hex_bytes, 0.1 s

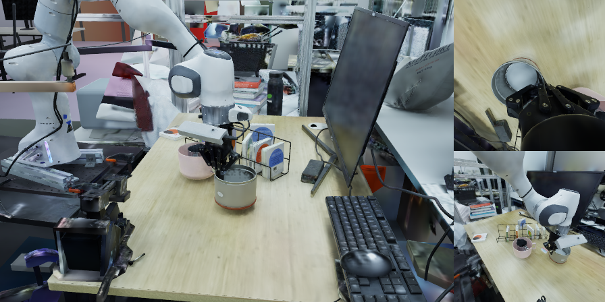R -23 497 1004, 0 100 0, -82 0 57, 5. Camera 569, 0 38 92, 100 0 0

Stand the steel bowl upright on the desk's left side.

800800800800800800FF3
